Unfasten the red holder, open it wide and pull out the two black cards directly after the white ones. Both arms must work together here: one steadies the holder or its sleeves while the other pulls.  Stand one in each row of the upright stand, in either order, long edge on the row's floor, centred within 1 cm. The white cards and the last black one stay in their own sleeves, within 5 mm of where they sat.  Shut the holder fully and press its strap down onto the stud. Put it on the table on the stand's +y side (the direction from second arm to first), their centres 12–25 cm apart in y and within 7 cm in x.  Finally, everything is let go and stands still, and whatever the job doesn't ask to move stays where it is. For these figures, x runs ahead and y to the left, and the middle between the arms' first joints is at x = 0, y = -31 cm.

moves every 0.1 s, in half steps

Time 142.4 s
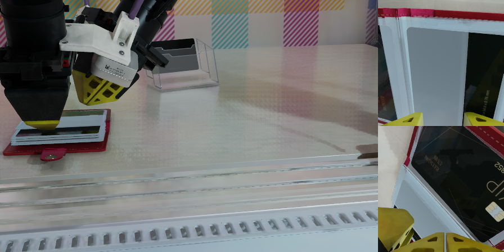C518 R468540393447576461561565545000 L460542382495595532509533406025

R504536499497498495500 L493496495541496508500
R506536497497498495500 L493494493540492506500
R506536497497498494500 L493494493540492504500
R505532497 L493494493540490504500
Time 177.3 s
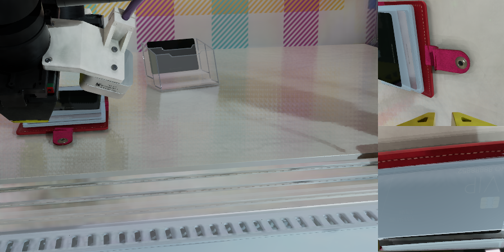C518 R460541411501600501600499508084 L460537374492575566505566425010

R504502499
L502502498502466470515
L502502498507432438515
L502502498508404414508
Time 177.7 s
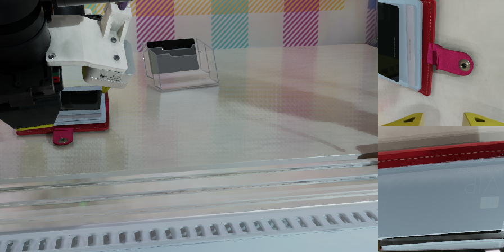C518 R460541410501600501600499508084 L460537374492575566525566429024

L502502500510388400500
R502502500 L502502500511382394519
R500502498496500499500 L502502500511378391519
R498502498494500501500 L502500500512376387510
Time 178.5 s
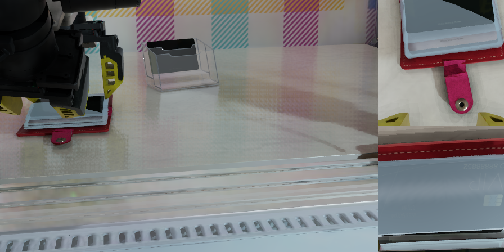C518 R461543409503600497600497508084 L462537375492574567600510501043

R496500501495500503500 L515508540522472485500
R496500501 L515502536522480489500
R497500504 L514500532519486491500
R497500506 L508504527517490494500
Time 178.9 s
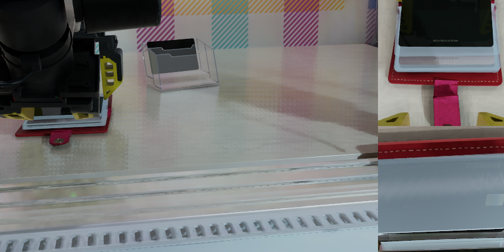C518 R461543408503600496600497508084 L464539379489568572599504512043

R497500506 L502506527517492496500
R497500506 L499508524516494500500
R497498506 L495512522514494502500
R497498508 L490512517511496506500
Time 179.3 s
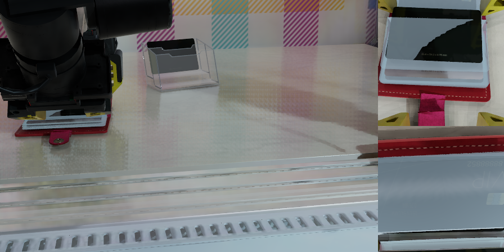C518 R460543408503600495600498509084 L466540382489565575599500514043

R497496508 L484512512509496507500
R497496506 L483510508507498507500
R497498504 L479510505505498509500
R498498502 L477510503503498510500
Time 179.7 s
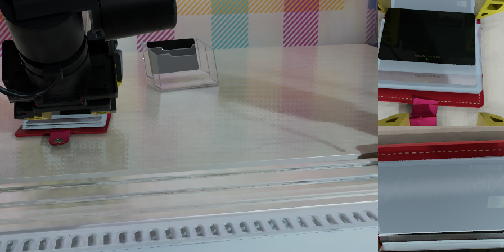C518 R460543409502600494600498509084 L467540383490563577599498515043

L475512503503498510500
L480510501503498510500
L486506500501498506500
L494502501
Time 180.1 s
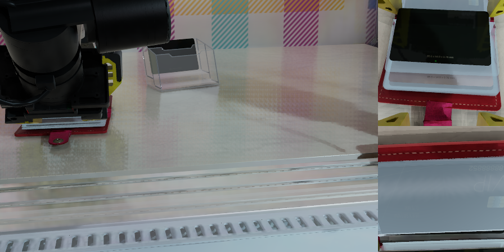C518 R460543409502600494600498509084 L465541384487562577599502516043

hold
hold
hold
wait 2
L500504502502504500500
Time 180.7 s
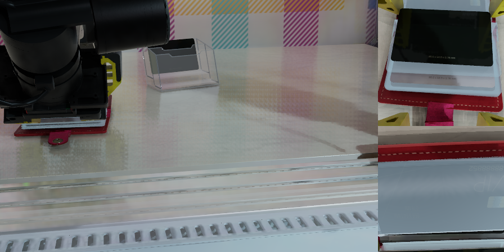C518 R460543409502600494600498509084 L464541384486562577599502516043

L498508502502510500500
L497512504502514500500
L503508506504516499500
L513504508505512495495
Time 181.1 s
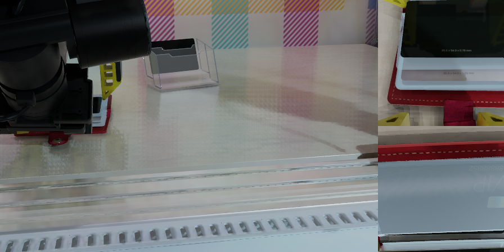C518 R460543409502600494600499509084 L461544383488562578599506511042

L519502509505510493495
L519502509505506493500
L515506508505504495500
L513504506505502497500
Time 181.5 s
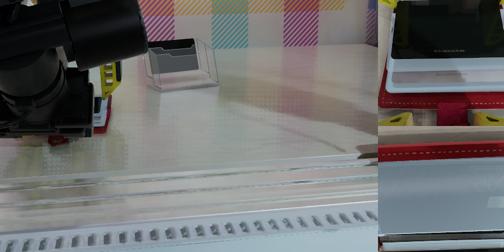C518 R460543409502600494600499509084 L462545384491560579600504509038

L510502503
L510498503503502496494
L508498503502502498494
L508498501502502498488
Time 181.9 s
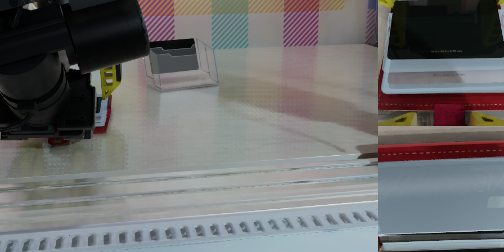C518 R460543409502600494600499509084 L462545384491560580600503509031

L506498501500502498488
L506500501500502500488
L504500501500502500488
L502500500500500500488
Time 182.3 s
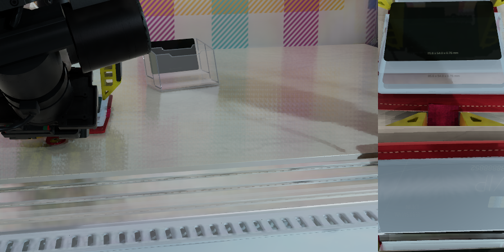C518 R460543409502600494600499509084 L463545385492559580600503508020

L502500500500500500489
L502500500500500500494
L502500500500500500494
L502500500500500500494
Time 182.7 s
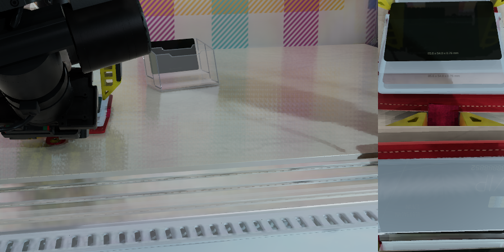C518 R460543409502600495600499509084 L463545385492559580600503508020

L502500498500500500504
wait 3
R503500490496500499500 L506500489
R507500481 L507500477
R510500471492500499500 L511500467
R511498465492500499500 L512500459
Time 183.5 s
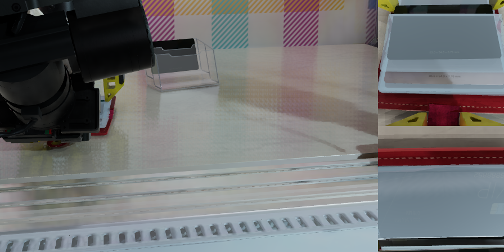C518 R461544408503600493600498509084 L464545383492558581600502509020

R508494469494500501500 L508500459496496499500
R506494469494500501500 L505500462496496499500
R502494470495500503500 L502500468494494499500
R499494476 L497500475494496499500
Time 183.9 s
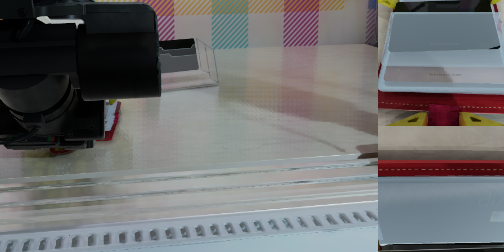C518 R463544404504599490599497510084 L466545378492557582600502508020

R499492478495502503500 L497500477494496499500
R499492478495502503500 L497500477496496501500
R502492474495502503500 L500500474496496501500
R504492472495502503500 L502500474496496501500
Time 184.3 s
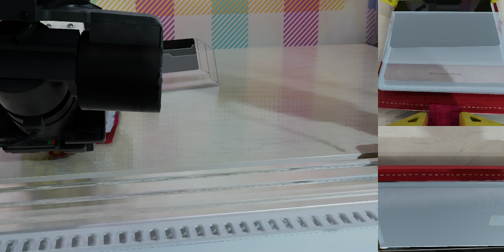C518 R463544403504599489599497510084 L466545376491557582600502509020

R501492476 L499500478494496501500
R499490480 L496500485494496501500
R498490484 L495500489494496501500
R498490486 L495500489
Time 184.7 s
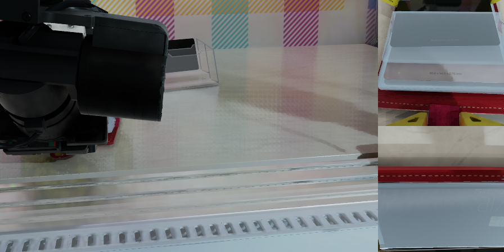C518 R464544402504599488599497510084 L467545375491557581599501510020

R498490486 L495500489
R498490486 L495500489
R498490488 L495502491
R497490490 L495502495
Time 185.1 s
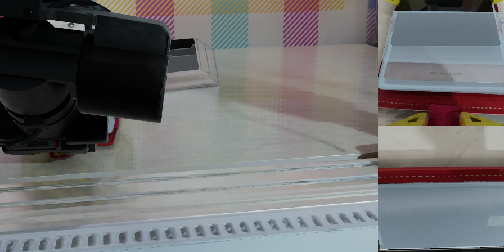C518 R464544401504599488600497509084 L467545374490558581599502511020

R497490494 L494502497
R498490498 L496502499
R498490500 L496502499
R500492500
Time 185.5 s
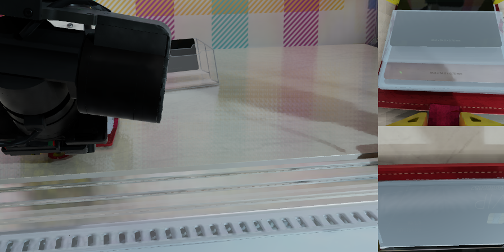C518 R464544400503599488600498509084 L467545373490559580599502511020

R500492500
R500494500
hold
R502496502
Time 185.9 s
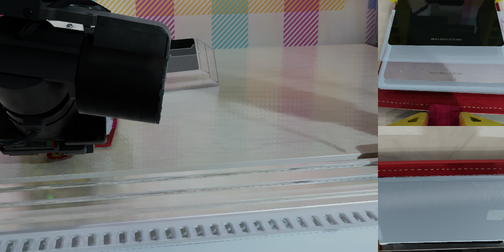C518 R463543400503599488600498509084 L466545373490559580599502511020

R502496502
R502498502
R502496502
R502496502
R502498502
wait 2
R499500508
R498500516
R497500524
R496500530
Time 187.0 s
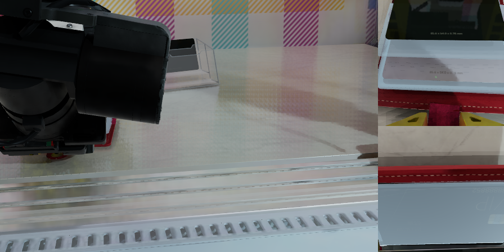C518 R463542400503599488600499509084 L466545373490559580599503511020

R494508540
R493516548502500498500
R494522554506500499500 L501506494
R493526562510500499500 L503508492
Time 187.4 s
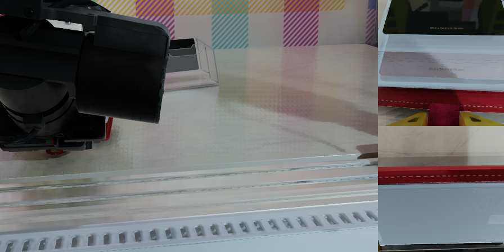C518 R463539401503599486600498510084 L466544374489557581599502512020

R495526562512502500500 L503506492
R495526568516502502500 L503506492
R494526574518502503500 L503506492
R493526580520502503500 L503506492
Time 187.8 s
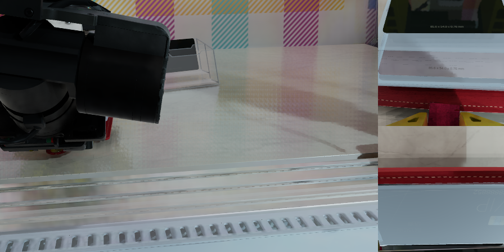C518 R463539401503599486599498511084 L466544374489557582599502512020

R495526578520504501500 L503506494
R494524584524504501500 L503506494
R494522588528506502500 L503506494
R493522594530506502500 L501506494
